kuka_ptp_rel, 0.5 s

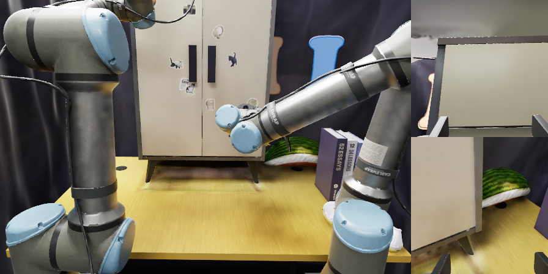R joints -27 -82 -131 -60 29 93, 491 -206 254, 77 -44 -46, -49 -87 2, 87. L joints -96 -95 -69 15 95 3, 573 187 935, 84 -1 54, -1 -100 0, 88. Camera -558 -3 582, 96 -1 -28, -1 -100 1

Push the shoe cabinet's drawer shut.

R: GRIP(87.6)
L: PTP_REL {A1 6.94, A2 8.34, A3 -20.09, A4 11.66, A5 -5.94, A6 -3.59}
